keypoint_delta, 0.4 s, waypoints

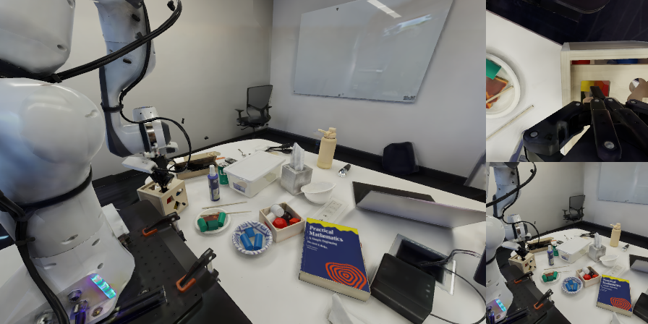R -346 457 669, 0 100 0, -91 0 41, 0. Camera 592, -1 44 90, 100 2 0

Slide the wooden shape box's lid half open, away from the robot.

R507501517505500495496500499
